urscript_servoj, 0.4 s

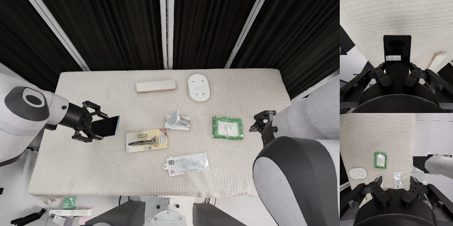R joints 1 -41 0 -154 0 113 45, 326 -241 298, 0 0 -100, -100 -3 0, 85. L joints 29 -2 -15 -145 -38 124 -92, 413 254 150, -5 -53 -85, 100 -4 -3, 73. Camera 235 -11 761, 37 2 -93, 3 -100 -1
servoj([0.0167, -0.7224, 0.0059, -2.6929, 0.0067, 1.9657, 0.7783]) # right
rq_move(0) # right
servoj([0.5011, -0.0356, -0.2541, -2.5231, -0.6651, 2.1640, -1.6070]) # left
rq_move(36) # left

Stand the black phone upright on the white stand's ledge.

servoj([0.4566, 0.0166, -0.2839, -2.4527, -0.8361, 2.0795, -1.5617]) # left
rq_move(156) # left
